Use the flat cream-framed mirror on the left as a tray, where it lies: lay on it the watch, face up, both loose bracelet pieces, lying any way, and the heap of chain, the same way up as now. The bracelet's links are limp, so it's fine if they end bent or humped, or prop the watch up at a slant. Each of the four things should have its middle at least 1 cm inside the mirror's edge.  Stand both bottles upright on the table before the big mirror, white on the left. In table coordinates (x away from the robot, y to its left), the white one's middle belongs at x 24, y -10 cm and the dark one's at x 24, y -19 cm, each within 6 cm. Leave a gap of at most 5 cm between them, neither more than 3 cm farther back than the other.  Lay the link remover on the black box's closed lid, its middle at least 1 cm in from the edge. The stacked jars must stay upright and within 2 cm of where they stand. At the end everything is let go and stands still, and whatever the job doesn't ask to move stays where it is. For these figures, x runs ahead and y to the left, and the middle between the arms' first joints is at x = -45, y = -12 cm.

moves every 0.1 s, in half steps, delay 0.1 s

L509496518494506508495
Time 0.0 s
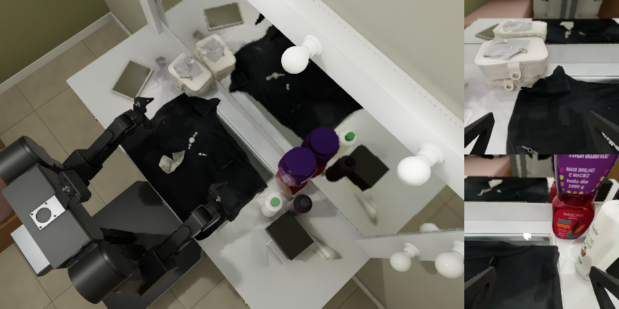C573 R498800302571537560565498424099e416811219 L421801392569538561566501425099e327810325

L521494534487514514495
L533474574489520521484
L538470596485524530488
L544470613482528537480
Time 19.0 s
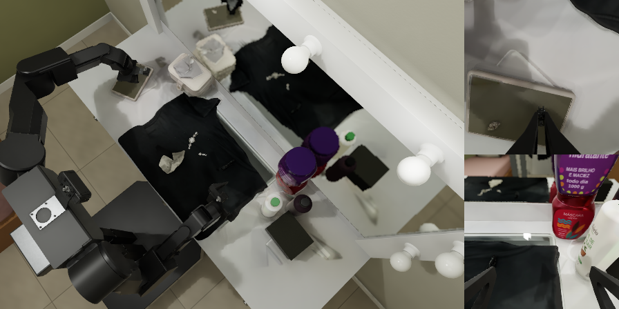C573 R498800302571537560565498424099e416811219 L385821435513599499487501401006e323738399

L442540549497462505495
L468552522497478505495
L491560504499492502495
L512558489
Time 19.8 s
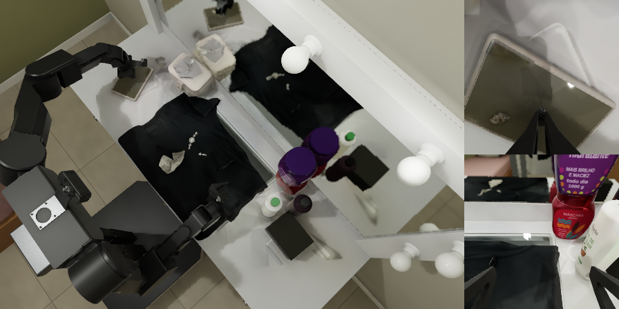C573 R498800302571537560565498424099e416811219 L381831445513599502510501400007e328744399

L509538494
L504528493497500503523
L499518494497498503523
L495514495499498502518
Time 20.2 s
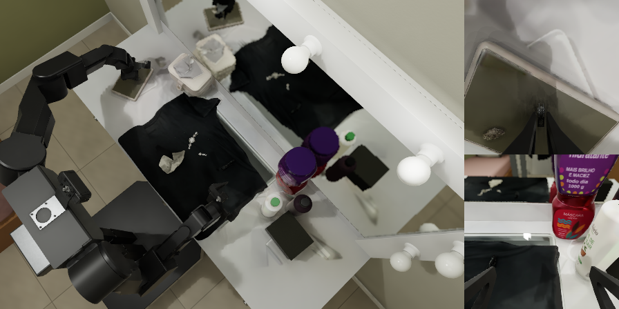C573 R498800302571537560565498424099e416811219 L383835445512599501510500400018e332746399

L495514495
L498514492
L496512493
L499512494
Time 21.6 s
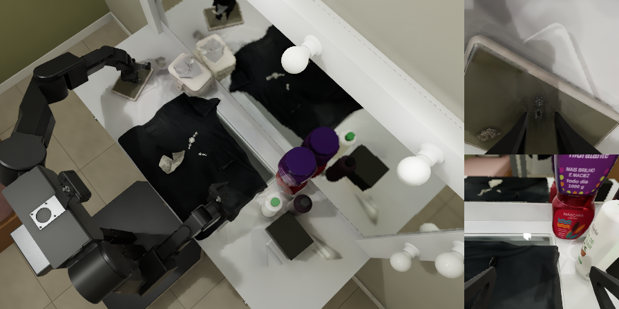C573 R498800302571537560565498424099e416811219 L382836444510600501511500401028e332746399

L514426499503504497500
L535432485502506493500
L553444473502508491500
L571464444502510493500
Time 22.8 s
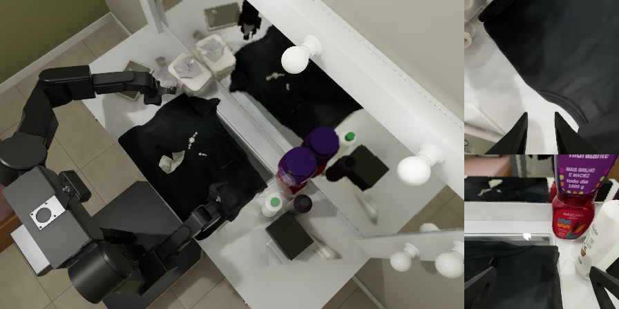C573 R498800302571537560565498424099e416811219 L413823408509600500502500400028e335751397

L597498384500514498505
L595496384498514499500
L596494388499512496500
L598490394501510496500
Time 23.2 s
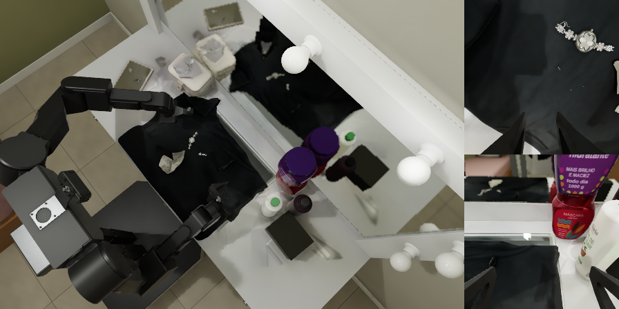C573 R498800302571537560565498424099e416811219 L433824383509600499494499400032e353759393

L596490394500510498500e607500474
L598486402500512498500e610488471
L597480417503510497500
L578492440503504497500
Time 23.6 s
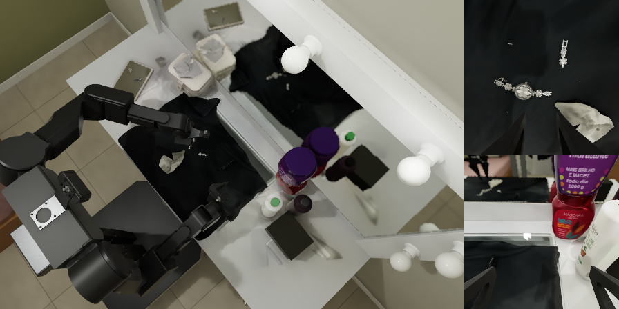C573 R498800302571537560565498424099e416811219 L451825361509600496486498401032e372762387

L558506451
L535518483e543486483
L521528501503500497500e529484493
L510512516
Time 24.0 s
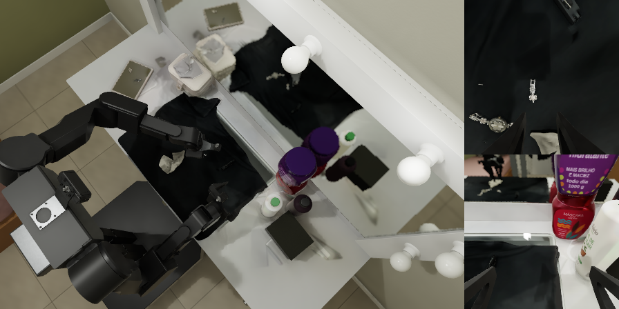C573 R498800302571537560565498424099e416811219 L460828350510599496484497401032e383764380

L509494518
L511484512
L513484509
L511484512
L511484512
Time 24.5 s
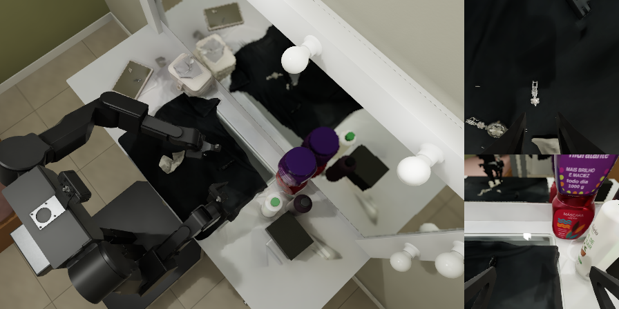C573 R498800302571537560565498424099e416811219 L460831351509600497484498401032e384763380

L510488508
L505494505
hold
hold
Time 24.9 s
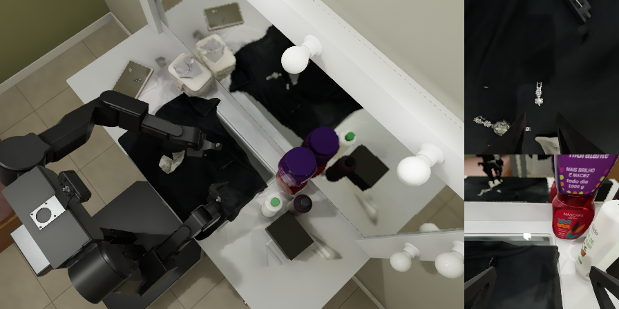C573 R498800302571537560565498424099e416811219 L461829352510599498484499401032e385762380

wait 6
L502520500
L506538501
L500550500499500504500
L496554499
L489550497
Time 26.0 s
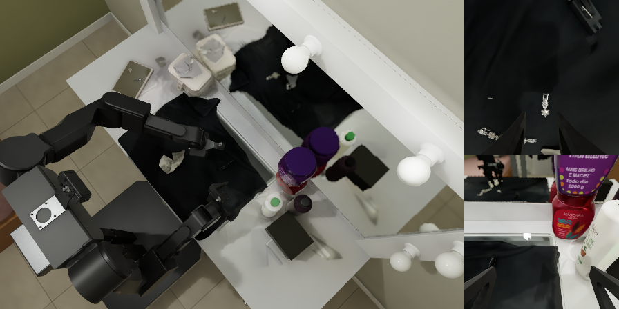C573 R498800302571537560565498424099e416811219 L464832353513599499484501401032e387762379

L484544492497500505500
L483538490
L485534489e504508493
L485536489e504508491
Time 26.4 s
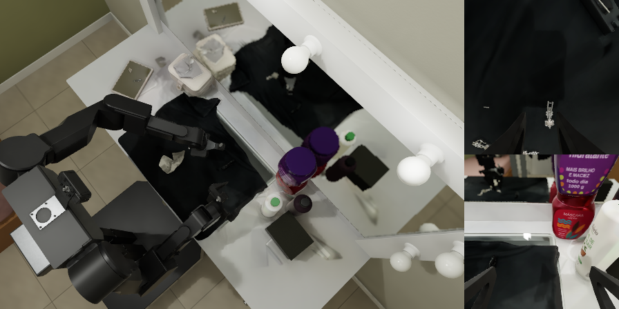C573 R498800302571537560565498424099e416811219 L464837354513599499484501401032e388763378

L487532489
L492520492499500504495
L491516490497500505495
L489514490497500503490
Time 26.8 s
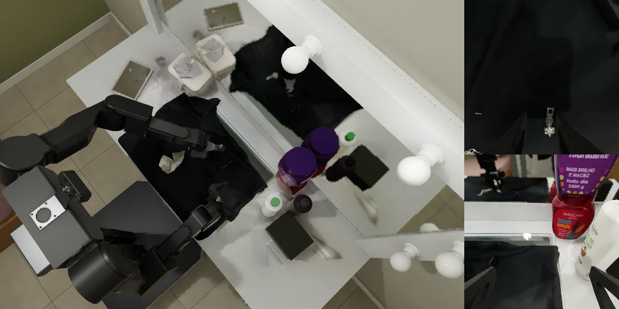C573 R498800302571537560565498424099e416811219 L464840354512599499483501401029e389764377

L490514492499500502490
L487514491499500502490
L487514491499500502491
L487514491499500502493
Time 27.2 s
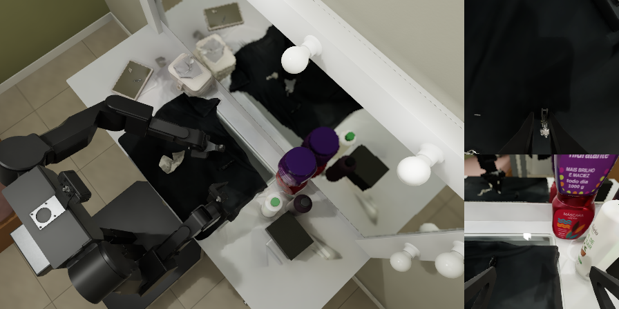C573 R498800302571537560565498424099e416811219 L464840354511599499483501401013e389764377

L490510494499500502495
L491510496499500502495
L493508496499500502495
L493508496499500502495
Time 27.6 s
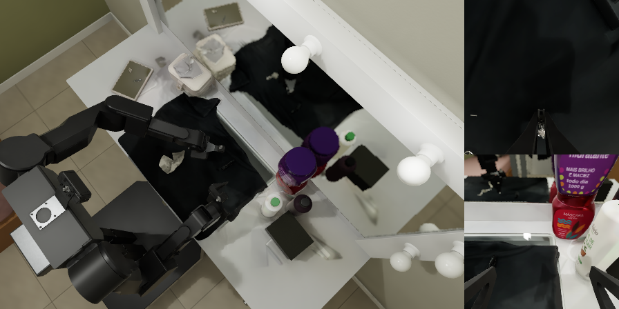C573 R498800302571537560565498424099e416811219 L464841353511599498483500401007e389764377

L493498496499500502505
L493486496
L495468497
L503450503
L511436512
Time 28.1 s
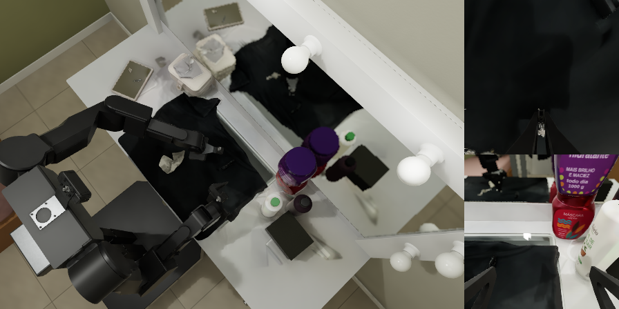C573 R498800302571537560565498424099e416811219 L461840351508600497483499401007e388764377

L517428512502500493500
L527436516504500491500
L527452518502500491500
L521466518502498493500
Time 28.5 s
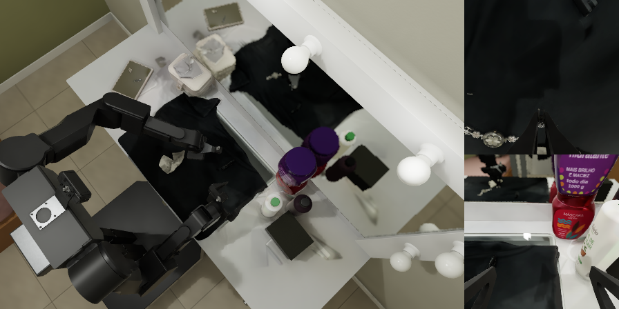C573 R498800302571537560565498424099e416811219 L460835350507600497483498402007e387763379

L519470518502498493500
L519470518502500493500
L517470519503500495500
L516474517
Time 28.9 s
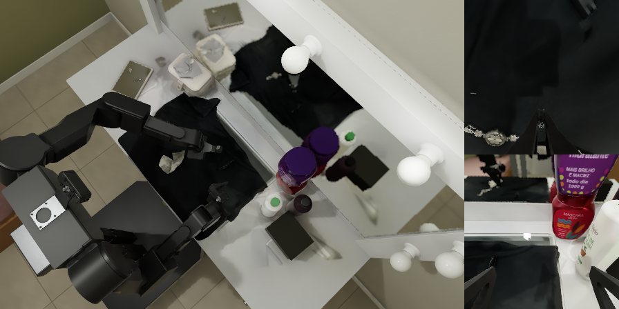C573 R498800302571537560565498424099e416811219 L461833351508600497483499401007e387762379

L510484508
L502496501
hold
hold
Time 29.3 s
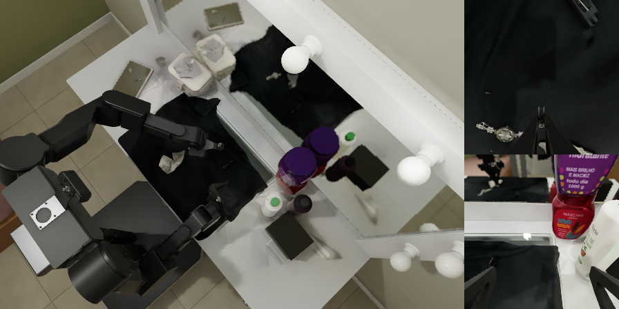C573 R498800302571537560565498424099e416811219 L462831353510599498483500401007e387760380

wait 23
L484490512500500500490
L469480526
L446466550
L433458562
L422462568
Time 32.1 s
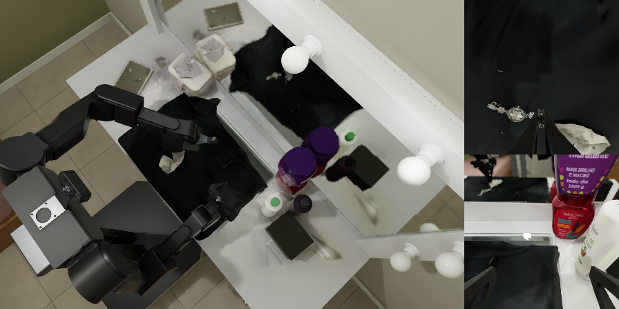C573 R498800302571537560565498424099e416811219 L454827360509600498484500401007e378757386

L416472570e407460550
L408486572e403462542
L405496581
L400506578
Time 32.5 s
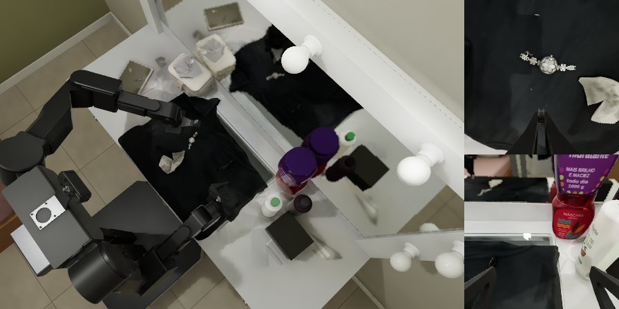C573 R498800302571537560565498424099e416811219 L437822376510599498483500401007e360750396

L400508578
L397510577
L396510579
L394514581
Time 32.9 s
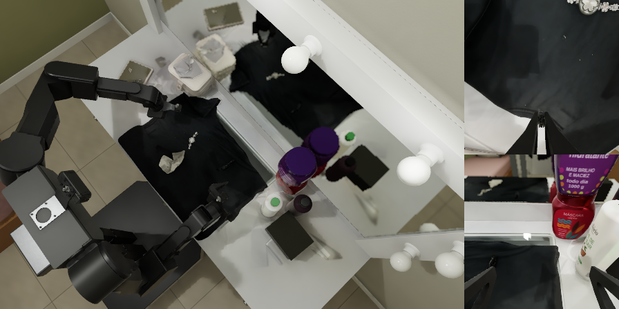C573 R498800302571537560565498424099e416811219 L418821393512599499481501402007e341743400

L393518584499496502494
L391518586499494504494e424488492
L388520589499494506494e432492490
L392522588499494502494
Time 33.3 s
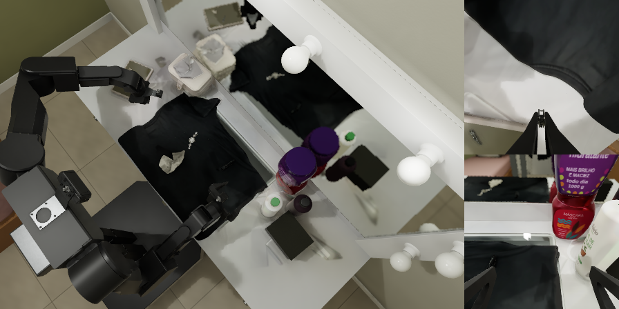C573 R498800302571537560565498424099e416811219 L401820407512599498480500402007e327738400

L391518593501492504494
L395518585501492506494
L406518577501494506494
L433532554501494504494
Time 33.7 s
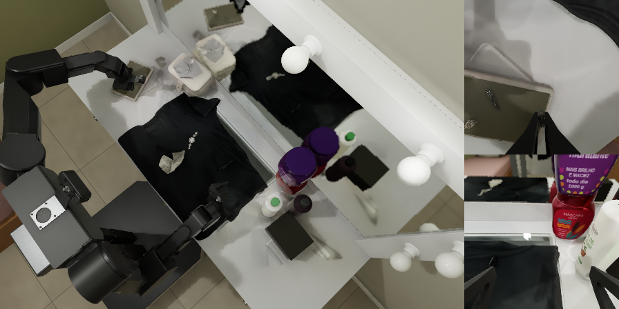C573 R498800302571537560565498424099e416811219 L380822426512599497481500402007e317734398

L453542536501494504494
L478556510
L490570494497500505494
L510564481495502503494
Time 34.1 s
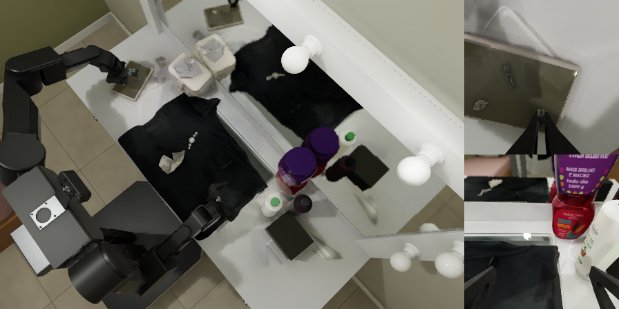C573 R498800302571537560565498424099e416811219 L373827434513599500484502401007e317735398

L510550481495500505494
L509538487e516532498
L509538485e516530496
L506532484496500501522
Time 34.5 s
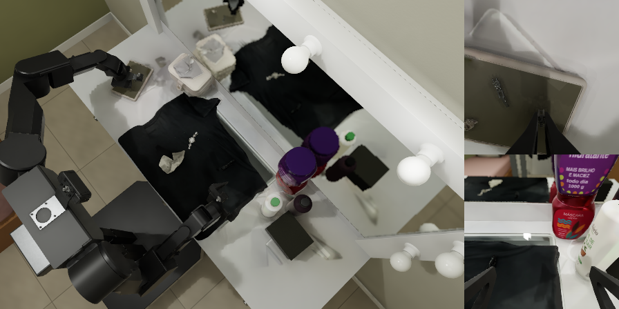C573 R498800302571537560565498424099e416811219 L376833433511599499484501401007e322739398

L503522487498502500522
L497520488499502502518
L495520487
L494520485
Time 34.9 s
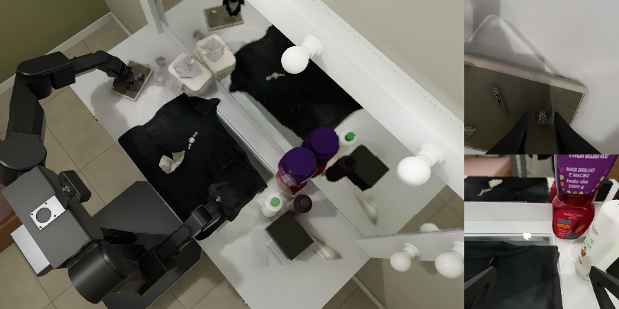C573 R498800302571537560565498424099e416811219 L377834433512599499484501401027e322741398

L494520485
L497514488
L502508493
L501504498
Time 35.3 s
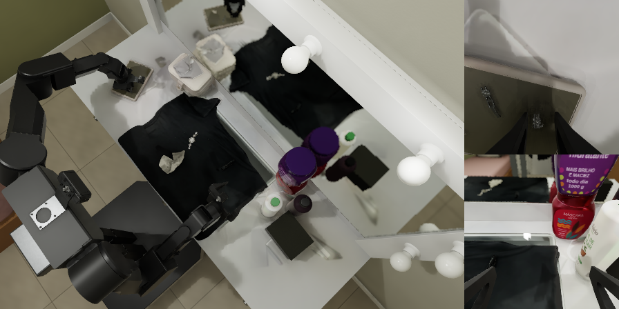C573 R498800302571537560565498424099e416811219 L377836432511599498483500401028e322742398

L498504499
hold
hold
hold
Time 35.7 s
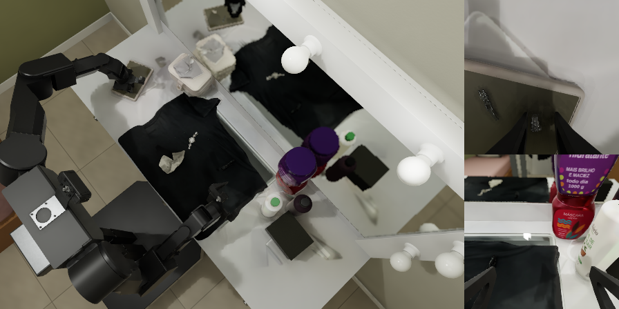C573 R498800302571537560565498424099e416811219 L377836431511599498483500401028e323742398

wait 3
L500476500500496500500
L500454500500494500500
L511434495500486498500
L518424498501476496500
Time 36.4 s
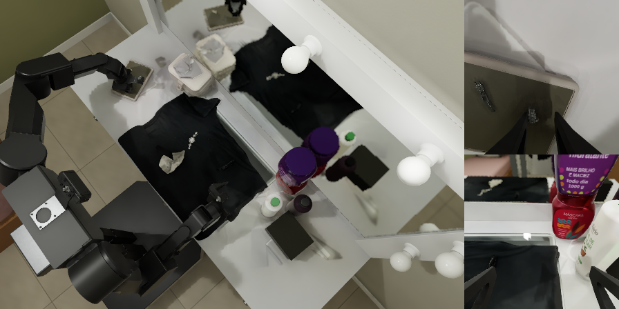C573 R498800302571537560565498424099e416811219 L375834430508600497488498401028e321741398

L542434486504478493500
L555446472504478493500
L582464441501474494506
L598478420501470494506
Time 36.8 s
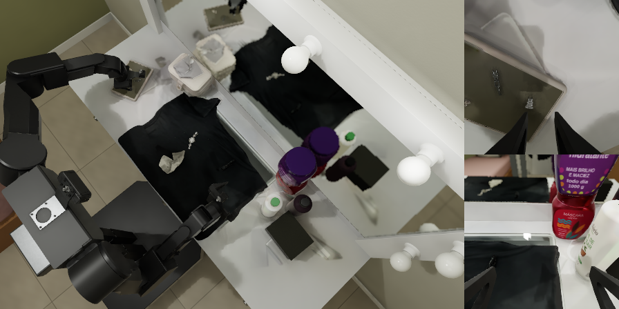C573 R498800302571537560565498424099e416811219 L380825428508600502512501401029e317739397

L619490397496468493508
L625498379494468493506e557568496
L627494380496466493508e572574493
L624492385496464493505
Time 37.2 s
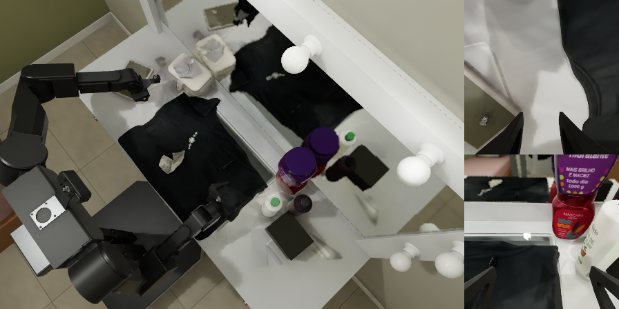C573 R498800302571537560565498424099e416811219 L397824415507600506539503408037e323745397

L620490392497464495507
L620490392497462495506
L619488397499462494508
L621488398499462494505
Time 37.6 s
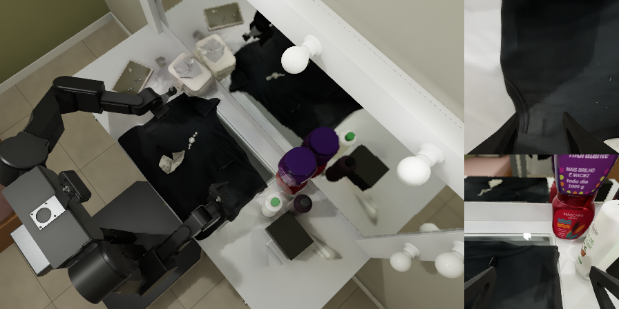C573 R498800302571537560565498424099e416811219 L420825393505600508571502429047e346760393

L620482411499462494507
L615482422501462496505e643502455
L590492445501468498506e613496458
L573498462504476499500
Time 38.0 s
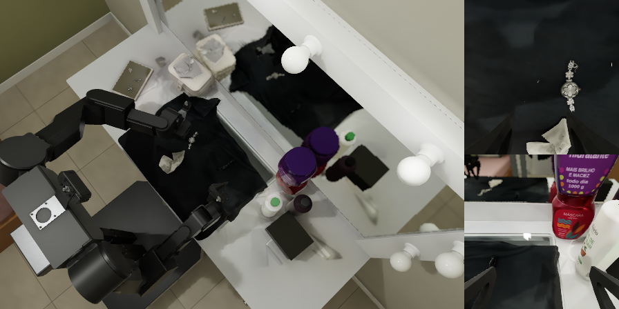C573 R498800302571537560565498424099e416811219 L441825373504600508588500452055e372767384

L541516484502484500500
L522526499500492498500
L505518503
L494514499
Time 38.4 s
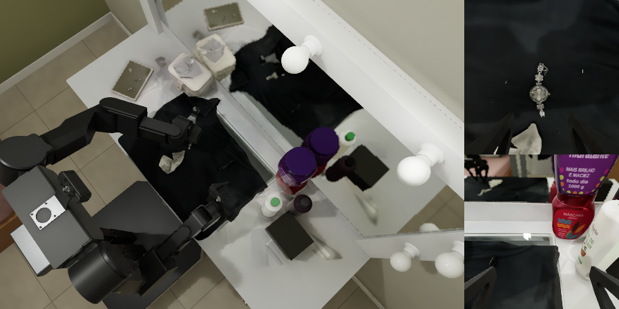C573 R498800302571537560565498424099e416811219 L449828369505599510592500460057e382769378

hold
L505494503
L505494503
L505494503
L505494503
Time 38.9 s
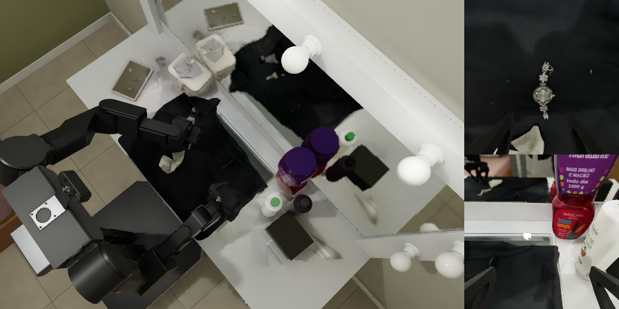C573 R498800302571537560565498424099e416811219 L448829369504600509592500461057e381770377

L504494501
L504494501
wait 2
L502522501500502500500
L505546503500504500500
L496556499499502502500
L484558494497500505500
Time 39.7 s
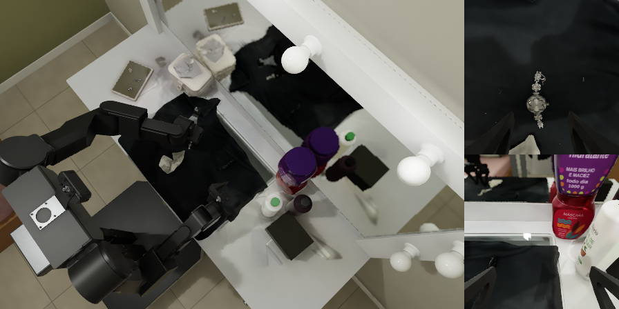C573 R498800302571537560565498424099e416811219 L451832370506599510591498458057e381772376

L489540498
L493528498
L495526495
L492528494
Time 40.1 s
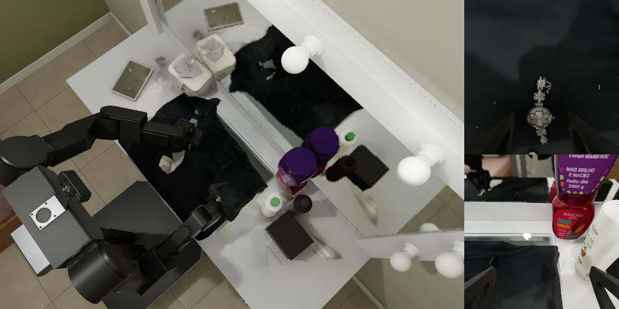C573 R498800302571537560565498424099e416811219 L450838371506599510591499458057e380776373

L490522494499500504495
L491514496499500502495
L495510497500500502490e496512493
L493508496500500502490
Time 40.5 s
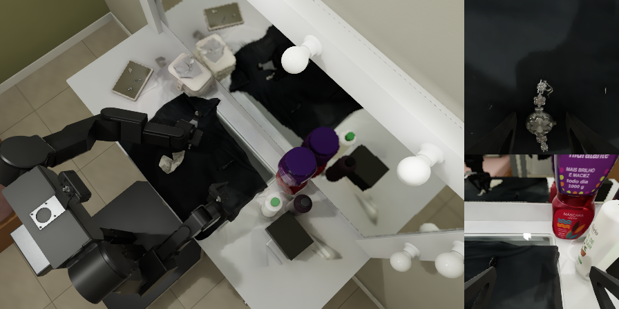C573 R498800302571537560565498424099e416811219 L450840371505599510591500458050e380777372

L493512487497500503490
L491512490497500503490
L495506497500500500490
L495506497500500500490
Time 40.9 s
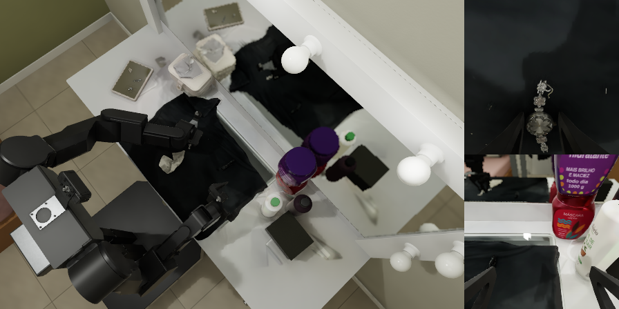C573 R498800302571537560565498424099e416811219 L450841370505599510591500458034e380778372

L493506496499500502490
L495506497499502502490
L495506497500502500490
L496506499500500500495
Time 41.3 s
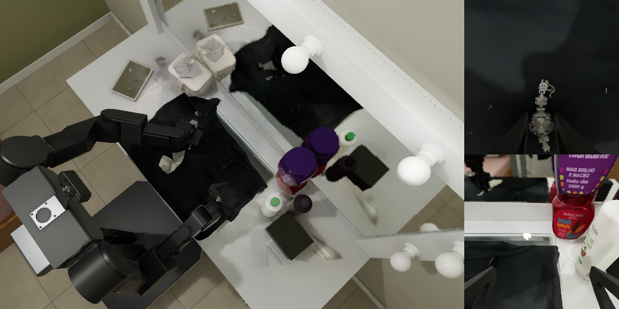C573 R498800302571537560565498424099e416811219 L450841370505599510591499459028e380778372

L495506497499500502495
L496492499499500502495
L496480499500500502505
L500452500
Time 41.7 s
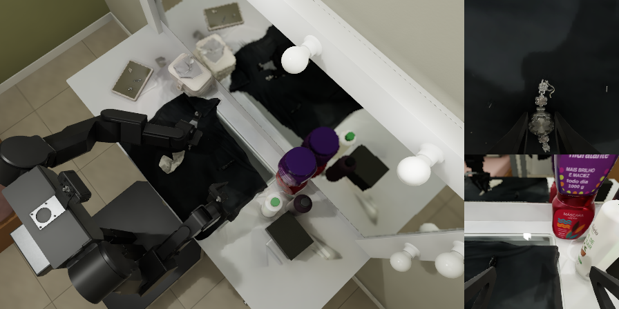C573 R498800302571537560565498424099e416811219 L450841370505599509591499458027e380778372

L506426509
L518410522506502492500
L525404527506502490500
L519436518504502493500
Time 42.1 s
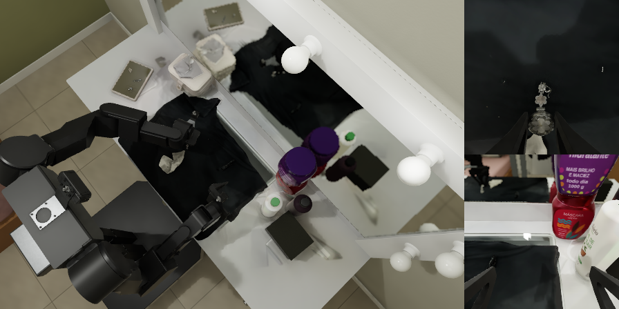C573 R498800302571537560565498424099e416811219 L447833368502600507591502459028e380773375

L514464515505502495500
L509478512
L509478512
L512478514
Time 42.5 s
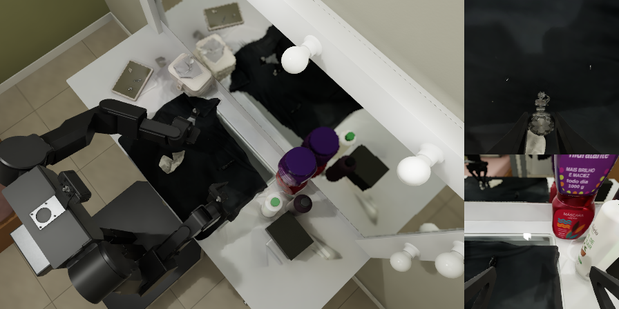C573 R498800302571537560565498424099e416811219 L448829368503600508591501458028e381770377

L512478514
L509480512
L506486509
L503494503
